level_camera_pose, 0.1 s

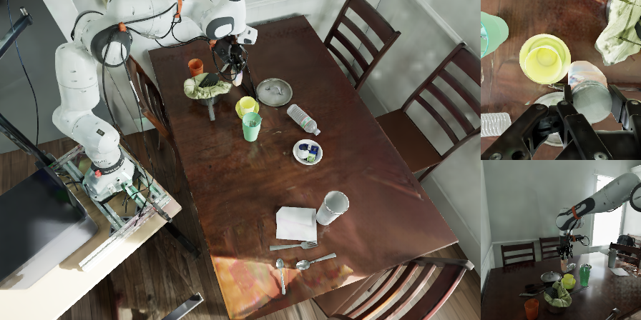R -13 1025 997, 2 100 -2, -55 2 83, 41. Camera 1296, 1 89 46, 100 -1 0
R497756499502600498445502583041

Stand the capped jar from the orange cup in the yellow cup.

R503760495500600500443500582001
